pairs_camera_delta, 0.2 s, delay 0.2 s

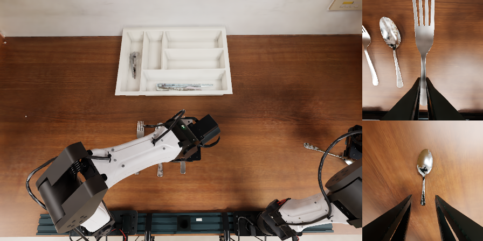R 526 95 750, 12 32 94, -36 90 -25, 43. L 5 103 768, -1 23 97, 100 -2 1, 12. Camera 813, 0 -40 -91

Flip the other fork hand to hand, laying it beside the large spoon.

R: position x=-3 y=+20 z=+51 rotation rx=-3.6 ry=-4.1 rz=+3.6 grip=+1 | L: position x=-4 y=+18 z=+42 rotation rx=-0.3 ry=+0.0 rz=-0.1 grip=-12
